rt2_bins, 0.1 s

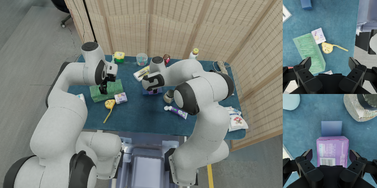R 497 -31 77, 0 0 -100, -98 -19 0, 85. L 338 258 318, 1 -3 -100, -100 -2 -1, 85. Camera -113 26 1106, 47 3 -88, 8 -100 1

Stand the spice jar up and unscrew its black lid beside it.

0 126 122 143 129 127 125 1 128 128 128 128 128 128 0
